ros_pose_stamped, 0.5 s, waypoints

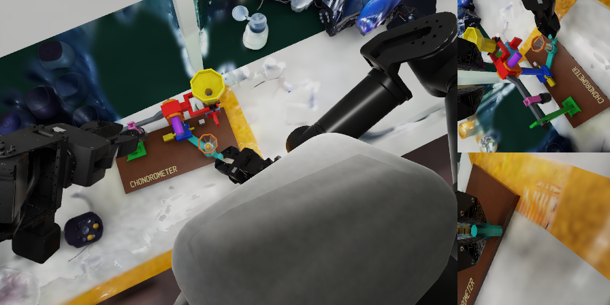R 297 1 46, 47 32 -82, -56 83 0, 16. L 340 156 363, 38 -32 -87, 64 77 0, 21. Camera 145 34 873, 19 -7 -98, -34 -94 0
right_pose: {position: {x: 0.2970, y: 0.0008, z: 0.0462}, orientation: {x: -0.281, y: 0.911, z: 0.087, w: 0.287}}
right_gripper: {position: 0.0159}
left_pose: {position: {x: 0.3404, y: 0.1556, z: 0.3625}, orientation: {x: 0.331, y: 0.907, z: -0.088, w: 0.243}}
left_gripper: {position: 0.0205}

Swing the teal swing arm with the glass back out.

right_pose: {position: {x: 0.2961, y: 0.0022, z: 0.0460}, orientation: {x: -0.282, y: 0.911, z: 0.089, w: 0.287}}
right_gripper: {position: 0.0338}
left_pose: {position: {x: 0.3405, y: 0.1555, z: 0.3627}, orientation: {x: 0.331, y: 0.907, z: -0.087, w: 0.243}}
left_gripper: {position: 0.0208}
